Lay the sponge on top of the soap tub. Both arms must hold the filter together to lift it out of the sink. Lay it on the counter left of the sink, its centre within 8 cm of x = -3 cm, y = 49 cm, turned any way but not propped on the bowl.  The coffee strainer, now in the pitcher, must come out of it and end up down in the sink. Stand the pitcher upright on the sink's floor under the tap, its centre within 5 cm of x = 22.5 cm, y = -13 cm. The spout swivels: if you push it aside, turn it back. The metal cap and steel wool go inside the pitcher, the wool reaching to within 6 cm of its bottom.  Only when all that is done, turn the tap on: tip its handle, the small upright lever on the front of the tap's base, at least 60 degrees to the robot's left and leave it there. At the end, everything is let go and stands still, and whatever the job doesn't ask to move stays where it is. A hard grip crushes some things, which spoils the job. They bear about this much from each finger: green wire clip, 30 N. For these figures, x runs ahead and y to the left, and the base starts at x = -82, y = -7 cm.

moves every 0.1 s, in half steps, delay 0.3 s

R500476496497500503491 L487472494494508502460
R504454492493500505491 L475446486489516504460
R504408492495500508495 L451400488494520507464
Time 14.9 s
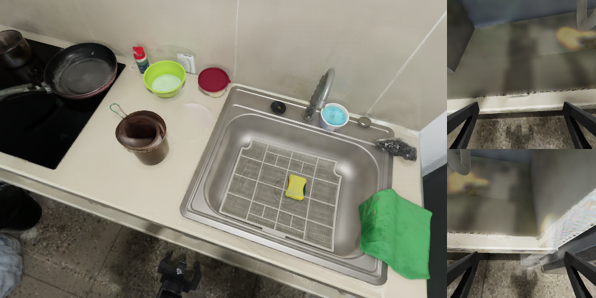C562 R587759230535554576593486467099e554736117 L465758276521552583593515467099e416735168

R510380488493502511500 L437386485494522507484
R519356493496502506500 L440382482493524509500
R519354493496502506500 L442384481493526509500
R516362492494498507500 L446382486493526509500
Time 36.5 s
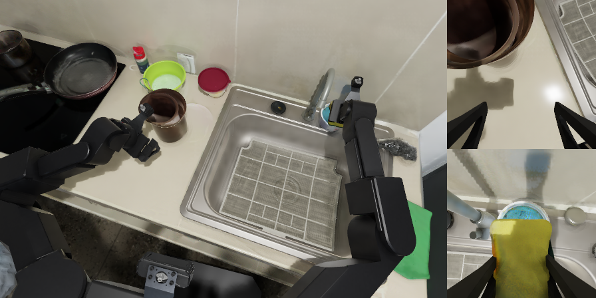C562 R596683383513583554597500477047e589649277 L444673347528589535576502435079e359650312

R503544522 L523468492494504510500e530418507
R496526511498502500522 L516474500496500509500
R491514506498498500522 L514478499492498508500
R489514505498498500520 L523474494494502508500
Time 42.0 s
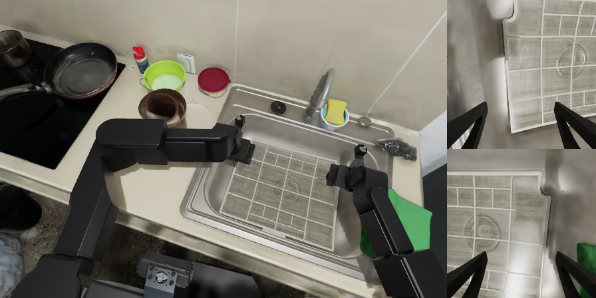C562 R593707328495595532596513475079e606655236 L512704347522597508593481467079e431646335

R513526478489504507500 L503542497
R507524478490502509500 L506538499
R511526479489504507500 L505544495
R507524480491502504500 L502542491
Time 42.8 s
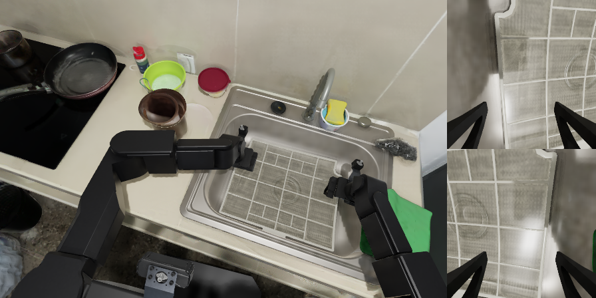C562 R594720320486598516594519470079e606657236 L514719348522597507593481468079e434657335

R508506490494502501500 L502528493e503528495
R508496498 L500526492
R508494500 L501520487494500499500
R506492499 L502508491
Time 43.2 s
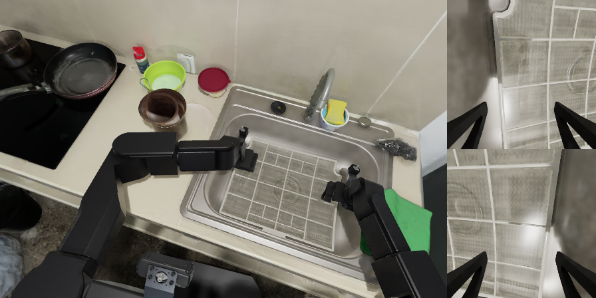C562 R593725317483598511593519470079e606657237 L515721349522597508593482468079e435659334

R506492499 L502502493
R504492499 L502502493
R504492501 L502502493
R504492501 L501504494
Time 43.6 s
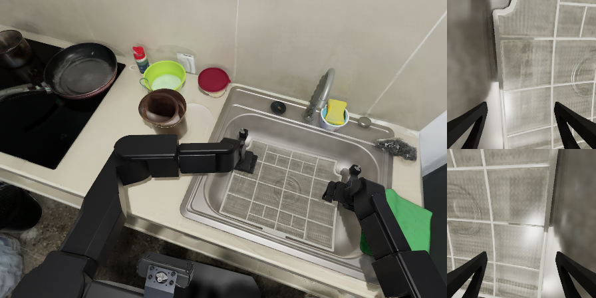C562 R594725317483598511593519469079e606657237 L515724349521597508593482468079e435661334

R504496499 L501504494
R503498497 L501504494
R503498497 L501502496
R503498497
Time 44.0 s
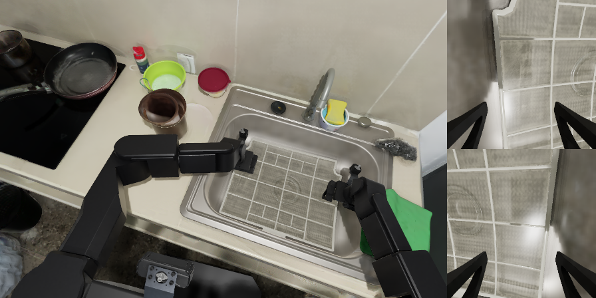C562 R594724318483598511593520469079e606656237 L515724349521597507593482468079e435661334

hold
hold
hold
hold
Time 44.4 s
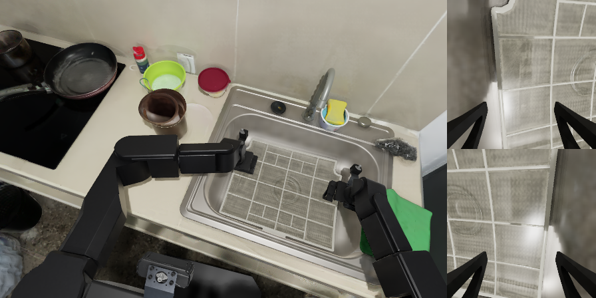C562 R594724317483598512593520469079e606656237 L515724348522597507593482468079e435662334

R500516498 L500514500498500499500
R501530498 L500528498497500497500
R501550494 L496544501497498497500
R498560490 L493546504
R494554491 L490536511500496498500
R490544500 L491530513
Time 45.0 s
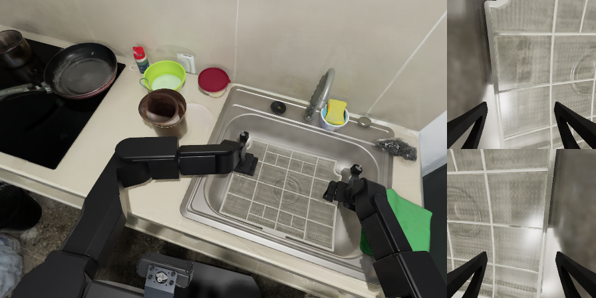C562 R596727317484598513593520468079e606657236 L516729346524597504592479467079e435665333

R485538506 L489526513
R482536504 L489524513
R484532504 L489518513
R484526504 L489514513
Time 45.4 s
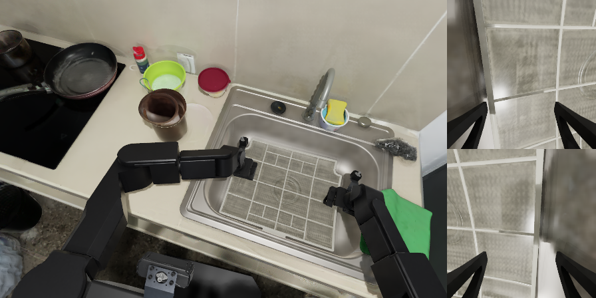C562 R597734316484598512593519467079e606659237 L516735346526597503592477468079e435670332

R482526504 L491514513
R482526504 L490518511
R482522502 L490514509
R484522502 L492512508
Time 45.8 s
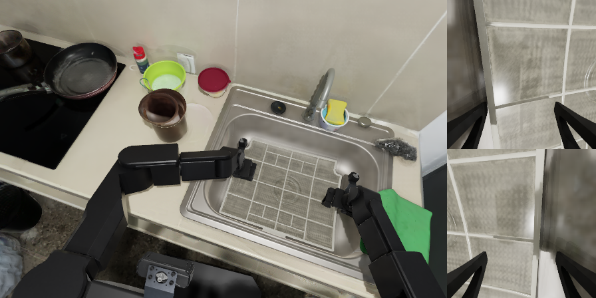C562 R597737316484598512593519467079e606660238 L516737346526597503592477468079e435672332

R484524504 L492512510
R484522504 L492512510
R482518504 L491510506
R482512504 L494504508
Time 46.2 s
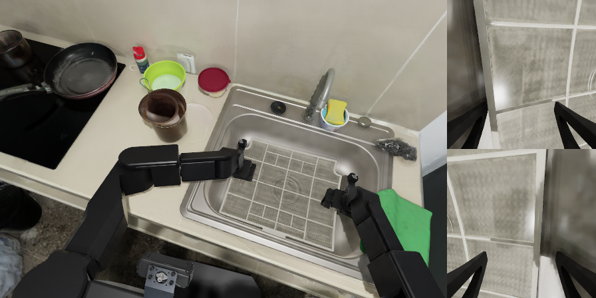C562 R597739316484598512593519467079e605661238 L516739347526597503592476469079e434673331

R482512504 L494504508
R482512504 L494504508
R482512504 L494504508
R486510503 L494504508
R490508502 L494504508
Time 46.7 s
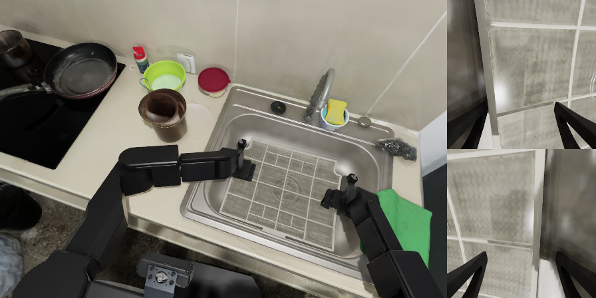C562 R597740316484598512593519467079e605662238 L516740347526597503592476469079e434673331

R490506502 L494504508
R490506502 L493504506
R490506502 L493504506
R490506502 L493504506
R490506502 L493504506
R490506502 L493504506
R490506502 L493504506
R490506502 L493504506
R490506502 L493504506
R488502503 L500500502
R487500505 L508498500
R487500505 L510498500
R481500507 L512498499
R476500510 L514496497
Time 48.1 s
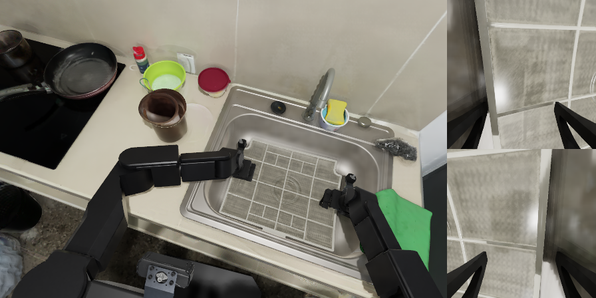C562 R596740316484598512592519467080e605662239 L516740347525597504592477469079e435673331

R470500511 L517496494
R465500510501494504500 L519496493
R464500511501494504500 L520496491
R477498506 L517494492
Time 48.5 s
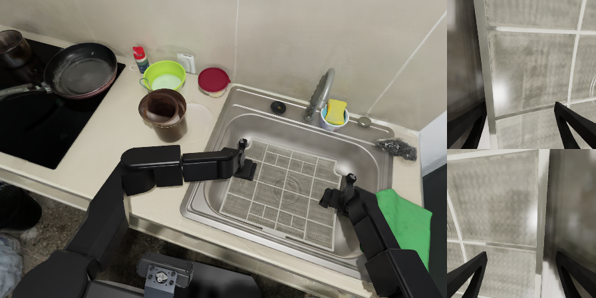C562 R596741317484598511592519465080e605662239 L517740348525597505593478470079e437673331

R478498503 L512494491
R479498505 L508494492
R482498502 L508494492
R488498501 L508494492
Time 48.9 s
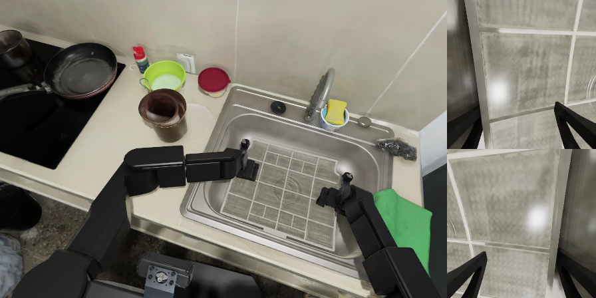C562 R593741318484598511592519466080e605663240 L519740347524597505593478470079e438673331

R488498501 L508492492
R488498501 L508494492
R488498501 L508494492
R490498500 L509494494
R490498502 L507494494
R490498502 L507494494
R490498502 L507496494
R492498502 L505496497
R490498502 L505496497
R492498502 L505496497
R492498502 L505498495
R492498502 L505498497
R492498502 L503498497
R492498502 L503498497
R492498502 L503498495
R492498502 L503498497
R490498502 L503498497
R492498502 L503498497
R492498502 L503498495
R492498502 L503498497
R490492502 L503492497
R492486502 L503486495
R492470502503498503500 L503474495
R495458503504498507500 L505462495499502496500
R503440505507498513495 L506446492500504490500
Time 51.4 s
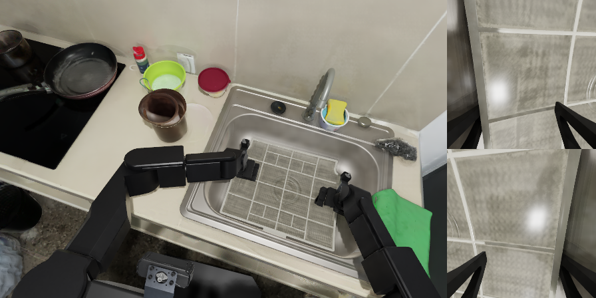C562 R592741318483598511592519467081e605663240 L518740347524597505593479471080e438672331

R507428511512498514495 L504438491497504486500
R508424515514500515492 L501434494493504481492
R506426515514500517495 L499434496493504479492
R507428513514498517492 L497436495493504479490
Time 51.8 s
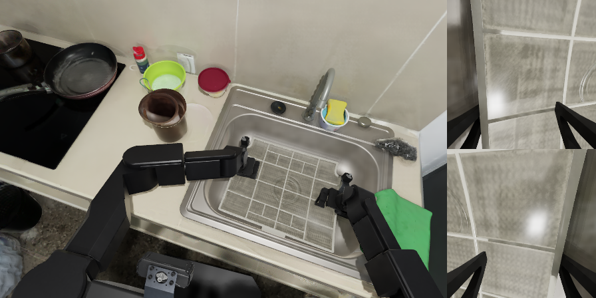C562 R591735315475596510591527467077e605661238 L518734348526596505593476471081e436670332

R510430514514500517494 L500436490493504479495
R512430514512502518491 L502434489495504479493
R511432512512500518494 L502436489495504481495
R511434512514500517491 L500440490495506481492
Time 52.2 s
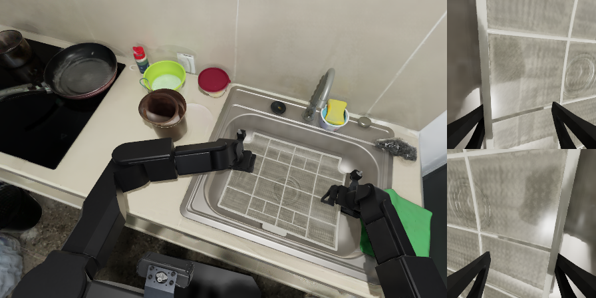C562 R592725315463592515586540468069e607657233 L517725349536593501590465473070e429669333

R511438512514500517493 L502440489495506481494e467508500
R509442512512500518490 L498442490495504481492e469510499
R507444513512500518494 L500446490495504481494
R505446511514500517491 L496460482491506481492
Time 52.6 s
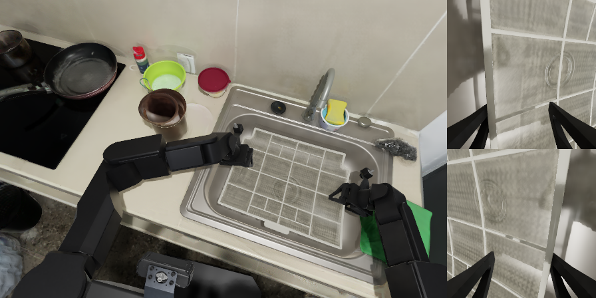C562 R593717315451585519580552470059e607656230 L517715349546589498586455474063e424669334

R505448511514500517494 L496462482491506481494
R502456508512500518491 L495464481491504480492
R498462509510500518494 L497466480493506479494
R497464505510498518492 L497466478493506479492
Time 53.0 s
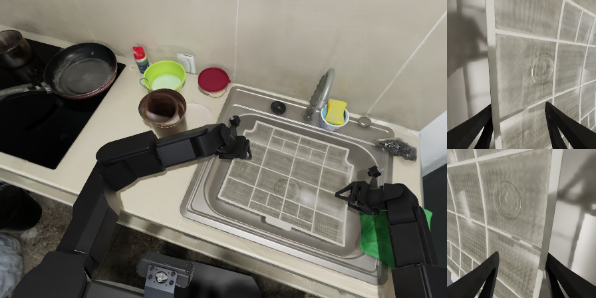C562 R594709316441577524572564473049e607655229 L516706351556583497580446475055e419670334

R495466503510498516495 L496468474493506481495
R494468501510500514494 L494470477493504481494
R501472498507502513500 L484478492492500483500
R506472492507502511494e500512484 L477484497492498485494
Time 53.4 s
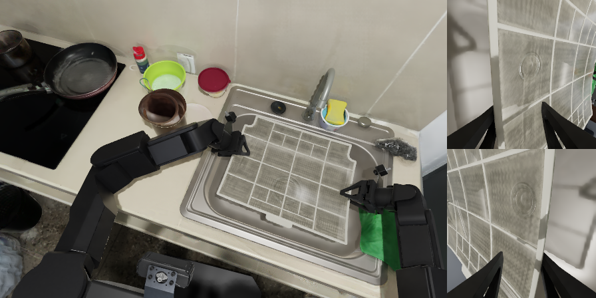C562 R593704316431567528563574478039e607655227 L517699348566575492571434476045e415673333

R512470491506504509500e499512480 L472488503492496485500
R512472491506504507500 L472492505493494487494e471542482
R512472489503504505500 L472498505493494489500e473544482
R517474486 L478498503495494489495
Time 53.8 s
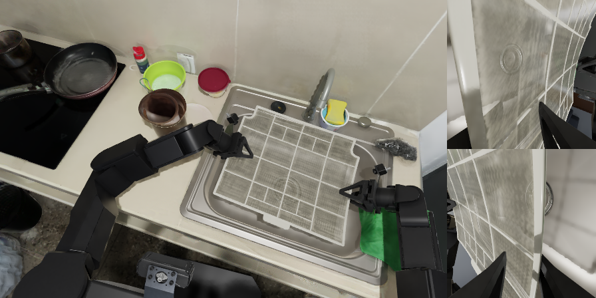C562 R591700315425559529556581482032e607656226 L519694344575565486561425477040e413678331

R518474481 L482496500496494491500
R520470479501506498500e501500469 L483494498496496491500
R518472481e499502471 L483498496494496491500
R518484488 L484504502497496497500
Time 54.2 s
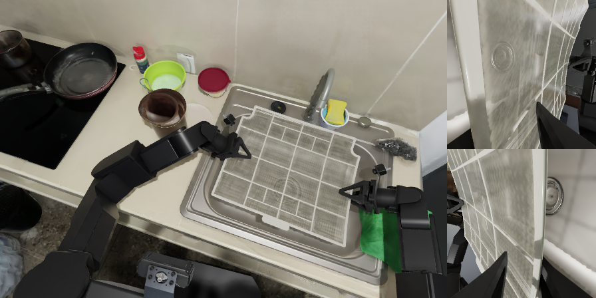C562 R589697314422555529553583483032e607658224 L518692343580558485555419480034e411684328

R518484488501504496495 L484504502498496499500
R517480486501504496495 L487502499e494518491
R515480486 L487502497e495520489
R515482486e499502480 L492504494498498499495
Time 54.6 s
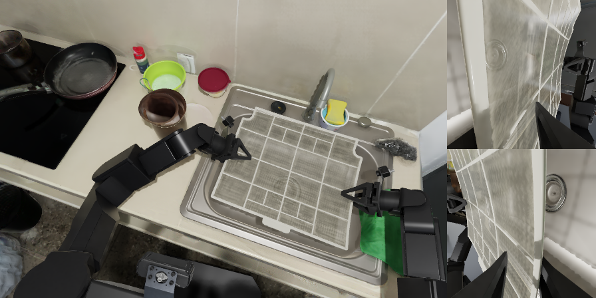C562 R589694312422554530552584483031e607658221 L518691341583554484551416481034e411687327

R515482486e499504480 L494502491498498499495
R514482489501504496473 L492504494500498500468
R513482493501504496473 L487508497500498502469
R511482493503502495479 L487516499499498504472
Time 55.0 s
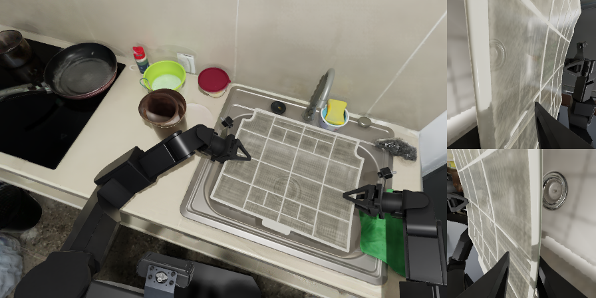C562 R589693310422555530552584483027e607658219 L518690340584552484550415482031e411689326

R509484494501502498479 L487518499499498504473
R509486494501502498479 L487520499498498507473
R509486496 L487520499498498507490
R509486496 L488520501
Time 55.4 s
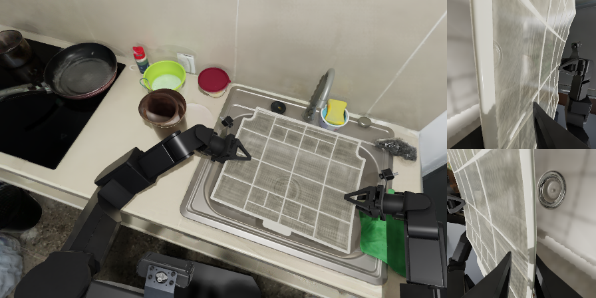C562 R589693310422555531552584482023e607658218 L518688339585551485548414482028e411690325

R509484496 L488518501
R511484495 L488518501
R509484496 L488518503
R510484498 L488520503
R509484496 L488520503
R511484495 L488518501
R509484496 L488518501
R510484498 L488518503
R509484496 L488520503 B496503500
R511484495 L488520503 B492506501
R511484495 L488520503 B488509501
R509484496 L488518501 B485511502
R510484498 L488520501 B483512502
R509484496 L488520503 B483512502
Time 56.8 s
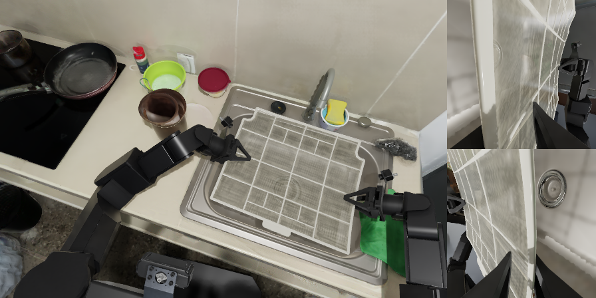C562 R589693309422555530551584481023e607658218 L517688339585551485548414482028e411690325

R509484496 L490520500 B483512502
R509484496 L488520503 B483512502
R509484496 L488518503 B483512502
R509484496 L488520503 B483512502
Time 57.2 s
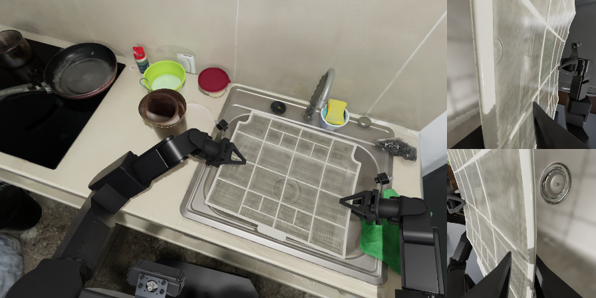C562 R584693306422555530551584482023e603658215 L513688335585551485548414482028e406690321

R509484496 L488520503 B483512503
R509484496 L488520501 B483512503
R509484496 L488520501 B482512502
R509484496 L488520503 B482512502
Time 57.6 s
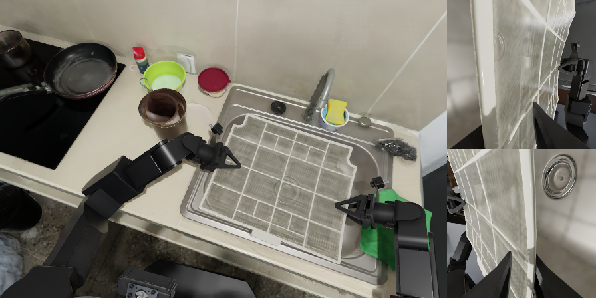C562 R580693303422555530551584482023e599658212 L509688332585551485548414482028e402690317

R511484495 L488520503 B482512502
R509484496 L488520501 B483512502
R509484496 L488520501 B483512502
R509484496 L490520500 B483511502
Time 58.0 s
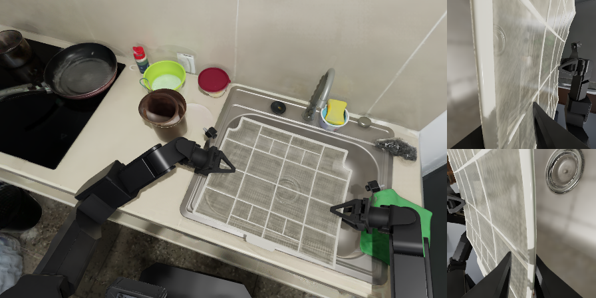C562 R577693300422555530552584482023e596658209 L505688329585551486548414483028e399690314

R509484496 L488520503 B483511502
R509484496 L488520501 B483511502
R509484496 L488520501 B483512502
R509484496 L490520500 B483512502
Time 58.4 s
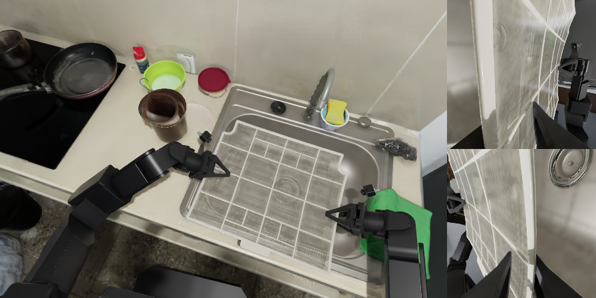C562 R573693297421555529552584482023e592658205 L501688325585551486548414483028e394690310

R509484496 L488520501 B483512502
R509484496 L488520501 B483512503
R509484496 L490520500 B483512503
R509484496 L488520503 B483512502
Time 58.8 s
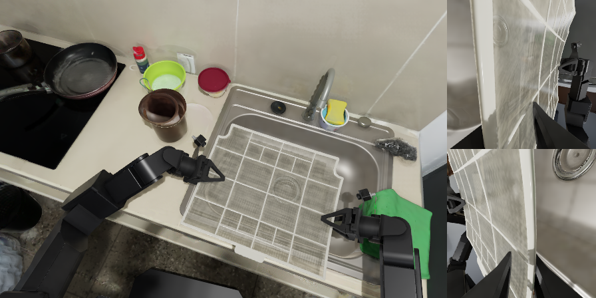C562 R569693294421555529552584482023e588658202 L497688322585551486549414483028e390690306

R509484496 L488520501 B483512502
R509484496 L490520500 B483512502
R509484496 L488520501 B483512502
R509484496 L488520501 B483512502
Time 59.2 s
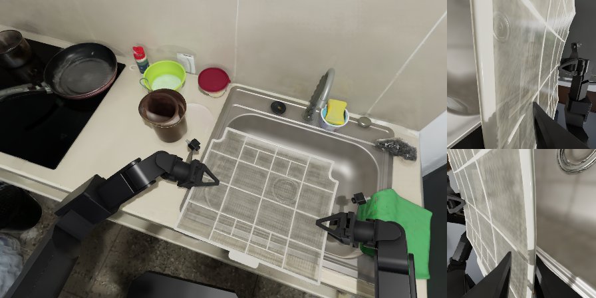C562 R565693290421555529552584483023e585658199 L493688319585551487549414483028e386690302

R509484496 L488520502 B483512502
R509484496 L488520501 B483512502
R509484496 L490520500 B482512503
R509484496 L488520502 B482512503
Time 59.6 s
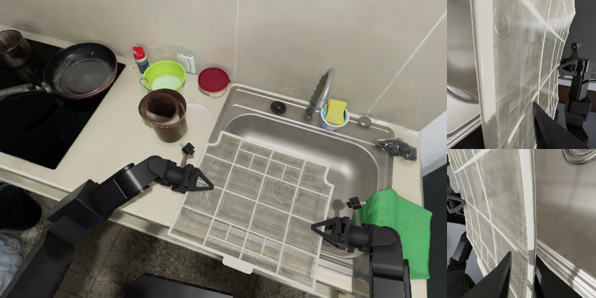C562 R561693287421555528552584483023e581658196 L489688315585551487549414483028e382690298

R509484496 L490520500 B482512502
R509484496 L488520500 B483512502
R511484496 L488520500 B483511502
R509484496 L490520502 B483511502
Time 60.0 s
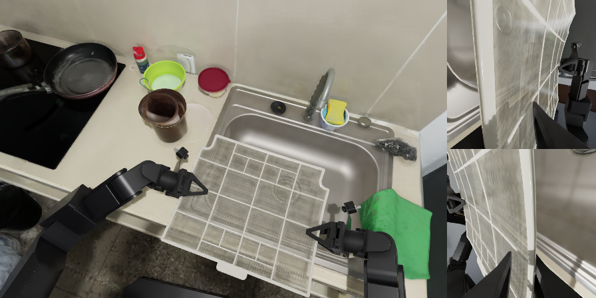C562 R557693284421555528552584483023e578658193 L484688312585551487549414484028e378690295

R510484498 L488520500 B483511502
R509484496 L490520500 B487509502
R511484496 L490520500 B491507501
R511484496 L488520500 B495504501
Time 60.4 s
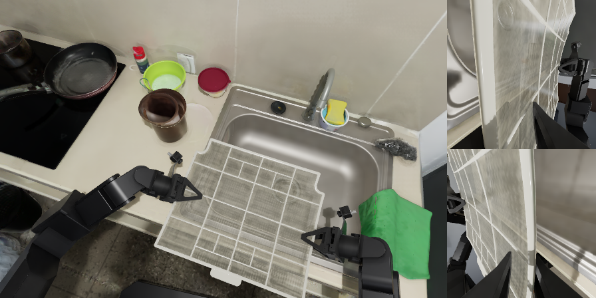C562 R553693281421555528552584483023e574658190 L481688308585551488549414484028e375690291

R510484498 L490520500
R512484498 L488520502
R511486496 L488520500
R511486496 L488520500
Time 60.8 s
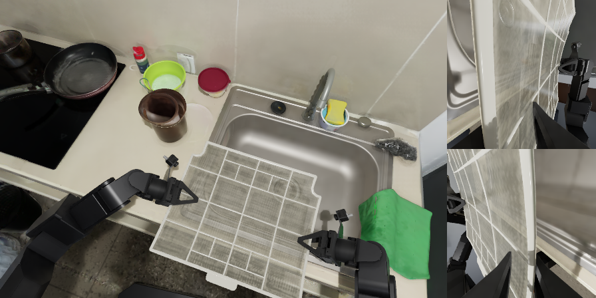C562 R551693279421555528552584483023e572658189 L479688306585551488549414484028e373690289

R504484497 L482520502
R496484499 L474522503
R486486501 L464522505
R480488502 L456524507
R458490504501498494490e497516496 L435528509499496504490
R440492508501498494490e496524501 L414532511
R447494511 L425530511499496504490
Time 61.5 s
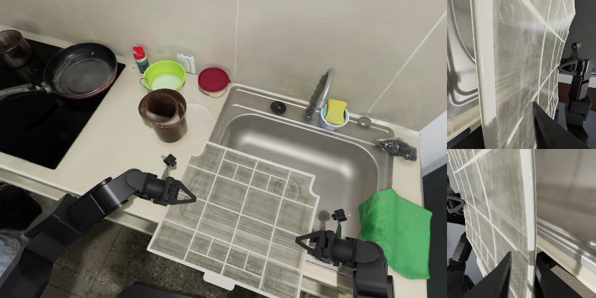C562 R549692280421555528552584484023e572658188 L477687307585551488549414484028e370690288

R447496511 L427528511497496507490
R445492511 L421526512497496505490
R449492508 L427524510499496504490e444512472
R447492511501498496490e493538518 L425524511499496506490e443512471
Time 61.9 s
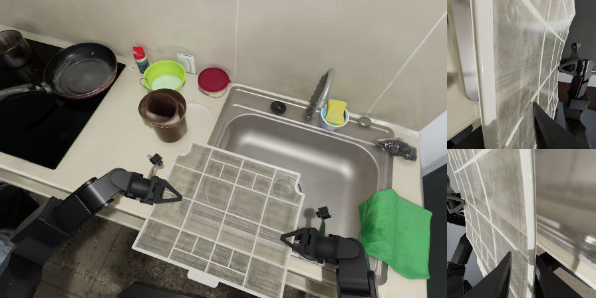C562 R538693281422556527553583483023e572662189 L466689308586549488548413485028e360692285

R445492513501500494490e490546522 L420526510499496504490
R449494512 L429524510501496506490
R449496512 L426526509499496506490
R445496513 L422524509497496507490
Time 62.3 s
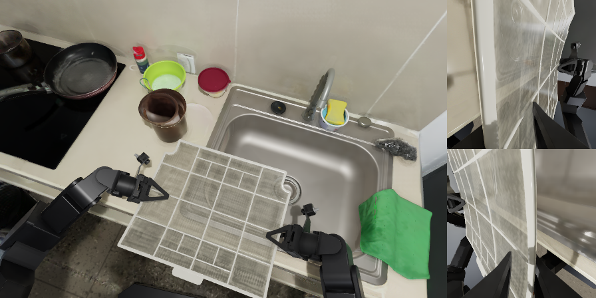C562 R527693283423557527555582483022e571667192 L454690310587548487546412485027e352694281

R450494514e487536529 L429522512499496506490
R448494516503498495490e483542536 L427522514499494506490
R442494518 L420522516499496506490
R449498512 L431524512497496507490e455498470
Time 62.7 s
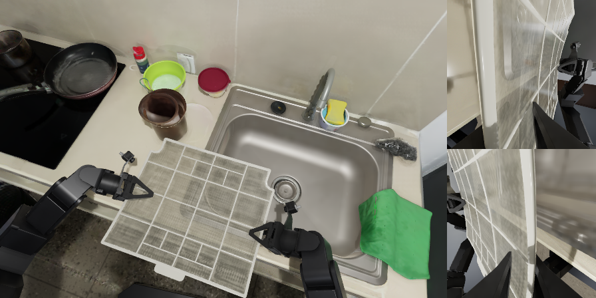C562 R516694286423558526555582483022e569673197 L443692312587548488546412486027e343693276

R450498516 L429522514497496507490e458496472
R447496519 L424524517497496505490
R452498515e477534541 L430520516499496506490
R449498518e472538546 L428520516498494509490
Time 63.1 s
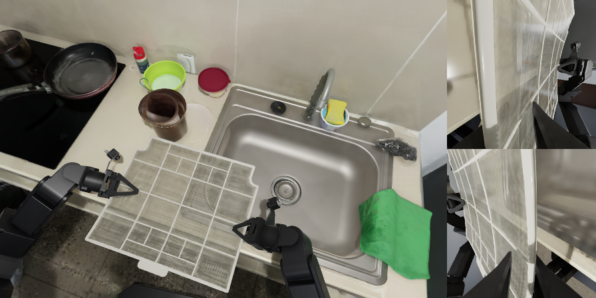C562 R506694288423558526555582483022e566680203 L434692314587547488546412486027e336692272

R443498519 L420520518497496507490
R450500516500498498490 L431520513497496507490
R451498518 L430518516497494507490
R445498523 L422518519499496506490
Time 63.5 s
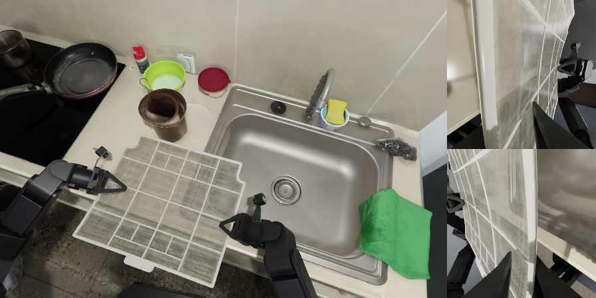C562 R496695290423558526556581484022e562685210 L423693317588547488545412486027e331691268

R449502518e468526545 L428518516499496506490
R447502521e464526548 L428516516497496507490
R443502521 L420516520497496507490e459464479
R451500520 L430514516499496506490e462462481
